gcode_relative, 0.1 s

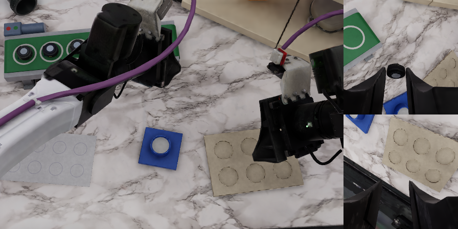R 241 -151 122, 18 50 -85, 42 -82 -40, 44. L 396 25 129, 60 -56 -57, -45 -83 34, 28. Camera 23 18 853, 35 0 -94, 3 -100 1

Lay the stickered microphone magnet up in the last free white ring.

T1 G91 G1 X-2.2 Y-4.1 Z-1.5 A-3.7 B-1.2 C0.8 S44.4
T2 G91 G1 X9.1 Y1.7 Z-1.9 A1.3 B2.4 C2.8 S0.0
